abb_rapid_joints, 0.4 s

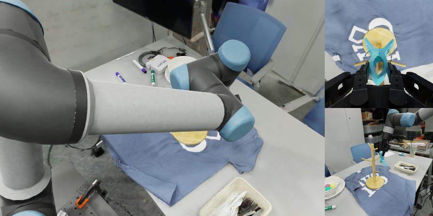R joints -202 -73 101 -122 -70 101, 624 -23 265, 18 29 -94, -84 54 0, 32. Camera 104 -292 874, 49 44 -75, 67 -74 0
MoveAbsJ [-202.4,-72.7,101.3,-122.2,-70.4,100.7], vmax, fine, tool0;
g_MoveTo 31.6;

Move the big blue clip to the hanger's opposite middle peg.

MoveAbsJ [-206.3,-83.1,111.1,-125.2,-71.4,112.0], vmax, fine, tool0;
g_MoveTo 0.3;
